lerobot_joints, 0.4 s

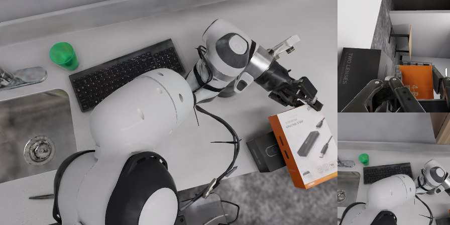R joints 1 56 -50 -86 -38 105 -151, 372 -567 138, -75 -62 -20, -16 -13 98, 41. Camera 294 -150 758, 25 -7 -97, -26 -97 0
{"j1.pos": 0.6, "j2.pos": 55.9, "j3.pos": -49.9, "j4.pos": -86.5, "j5.pos": -37.8, "j6.pos": 105.1, "j7.pos": -151.0, "grip.pos": 50}

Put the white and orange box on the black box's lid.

{"j1.pos": -1.4, "j2.pos": 56.2, "j3.pos": -46.9, "j4.pos": -85.5, "j5.pos": -39.5, "j6.pos": 104.5, "j7.pos": -149.1, "grip.pos": 2}
